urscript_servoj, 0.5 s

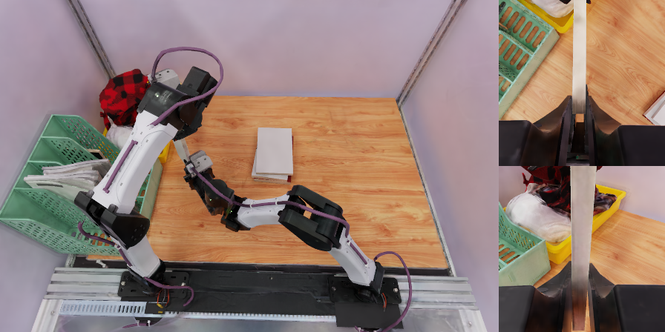R joints 67 129 80 57 32 -4, 328 219 169, 82 56 12, 56 -83 2, 12. L joints -30 98 121 -88 -42 -54, 334 220 316, 60 43 -68, 57 -82 -2, 12. Camera -168 13 939, 53 2 -85, 3 -100 -1
servoj([1.1646, 2.2494, 1.3906, 0.9976, 0.5645, -0.0777]) # right
rq_move(219) # right
servoj([-0.5244, 1.7108, 2.1054, -1.5417, -0.7298, -0.9508]) # left
rq_move(221) # left

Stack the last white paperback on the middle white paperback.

servoj([1.1620, 2.2491, 1.3853, 1.0137, 0.5605, -0.0841]) # right
rq_move(255) # right
servoj([-0.5332, 1.7152, 2.1180, -1.5583, -0.7352, -0.9579]) # left
rq_move(166) # left
